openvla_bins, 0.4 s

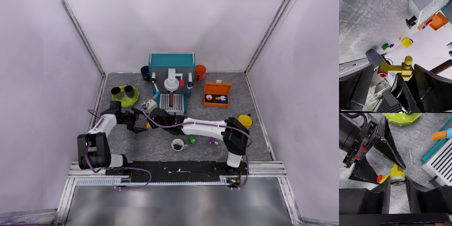R -105 35 902, -60 -26 75, 70 -63 34, 30. L -137 55 930, 74 9 66, 23 -96 -13, 83. Camera 951, -1 -50 -87

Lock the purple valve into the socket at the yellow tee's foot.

128 128 128 128 128 128 0 128 128 129 128 127 128 243
